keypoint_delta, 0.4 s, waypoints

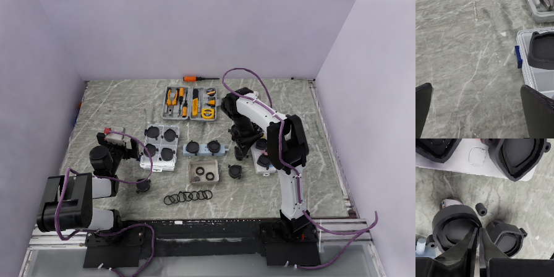R 158 880 482, 39 90 -20, 31 -33 -89, 3. L -312 863 523, 13 18 98, 99 7 -14, 88. Camera 953, 1 85 52, 100 -1 0

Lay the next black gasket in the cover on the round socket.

R499498501501500498499503506 L500500500500500500500500500
